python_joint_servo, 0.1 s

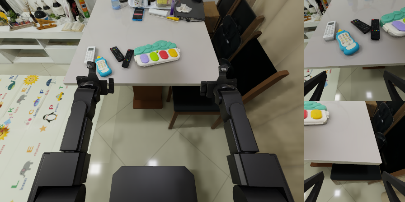R joints -7 9 0 -86 0 0 35, 613 -273 103, 84 -10 -53, -1 -99 16, 99. L joints 7 -8 0 87 2 0 -35, 618 261 114, 86 6 -51, 1 -99 -11, 99. Torso joints 14. Base. Camera 219 25 611, 50 -1 -87, 0 -100 1
right.servo_j([-0.114, 0.154, 0.004, -1.503, 0.004, 0.000, 0.617])
right.gripper.move(0.099)
left.servo_j([0.120, -0.137, -0.002, 1.519, 0.028, -0.005, -0.604])
left.gripper.move(0.099)
torso.move(0.014)
base.move(0.000, 0.000, 0.000)

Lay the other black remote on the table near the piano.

base.move(0.009, -0.002, 0.000)
